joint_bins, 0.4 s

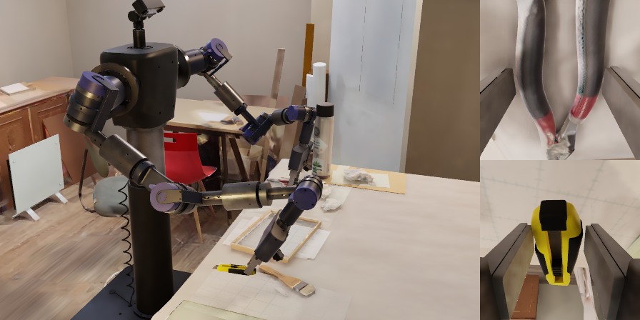R joints 154 -63 -104 -38 25 133 -4, 521 -440 80, -52 -5 -85, 10 -99 0, 31. L joints 52 70 -58 -87 -47 117 -44, 439 357 22, -21 2 -98, -10 -100 0, 54. Camera 943 -1674 876, -32 88 -34, 94 34 0

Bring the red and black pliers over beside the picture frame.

131 123 132 132 127 128 142 143 124 128 126 123 125 136 124 36
